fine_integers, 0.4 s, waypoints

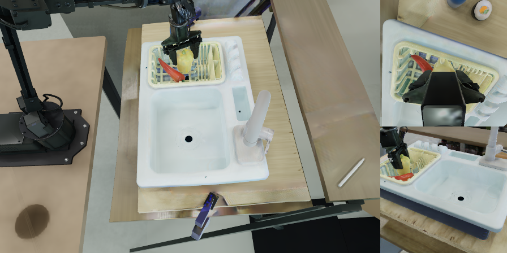R 337 148 65, 5 -12 -99, 94 33 0, 46. Camera 347 -316 563, -1 47 -88, 100 -5 -3
33653,14848,6466,17520,24719,-1090,4606

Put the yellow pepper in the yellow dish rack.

33678,14832,6412,17503,24715,-1109,5600
